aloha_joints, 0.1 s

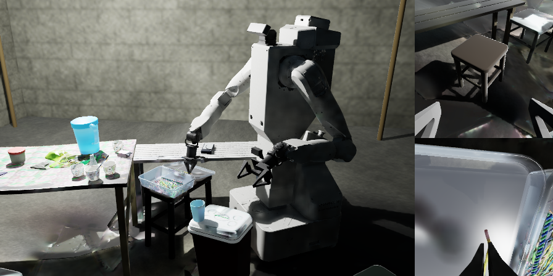R joints -19 -49 55 102 45 -6 64, 457 -183 442, 16 12 -98, 75 63 20, 4. L joints -33 8 25 -132 21 35 -3, 395 452 678, 88 27 -38, 30 -96 0, 89. Camera 979 1657 1347, -30 -89 -34, -95 32 0
[-0.578, 0.132, 0.434, -2.298, 0.367, 0.607, -0.057, 0.99, -0.338, -0.853, 0.960, 1.777, 0.784, -0.106, 1.111, 0.05]

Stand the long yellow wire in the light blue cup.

[-0.578, 0.132, 0.434, -2.298, 0.367, 0.607, -0.057, 0.99, -0.339, -0.880, 0.943, 1.826, 0.767, -0.125, 1.138, 0.02]
